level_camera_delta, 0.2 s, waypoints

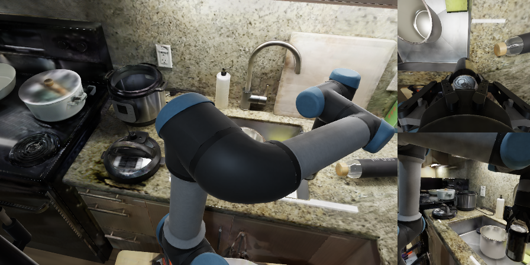R 385 701 560, -4 98 -18, 98 1 -20, 62. Camera 849, 0 72 69, 100 1 0

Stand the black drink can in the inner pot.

R423499583500500499460
